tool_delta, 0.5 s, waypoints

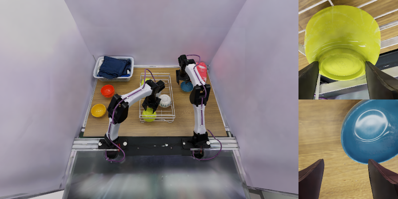R 294 853 657, 15 96 26, 99 -15 -2, 56. L 13 841 387, 4 100 -6, 91 -6 -41, 58. Camera 952, 1 87 49, 100 -1 0

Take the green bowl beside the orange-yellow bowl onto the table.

R501500499500501500500 L515496486499500500459
